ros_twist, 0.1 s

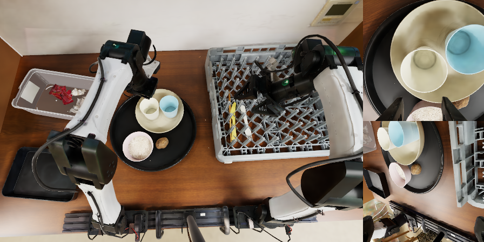R 327 -179 266, 5 66 -75, -19 -73 -65, 91. L 419 142 189, 15 -4 -99, -37 -93 -2, 35. Camera 69 27 794, 37 -1 -93, -4 -100 0

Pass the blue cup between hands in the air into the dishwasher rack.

right_twist: {linear: {x: 0.000, y: 0.000, z: 0.000}, angular: {x: 0.00, y: 0.00, z: 0.00}}
right_gripper: {position: 0.092}
left_twist: {linear: {x: -0.012, y: -0.091, z: -0.012}, angular: {x: 0.11, y: 0.08, z: -0.05}}
left_gripper: {position: 0.033}
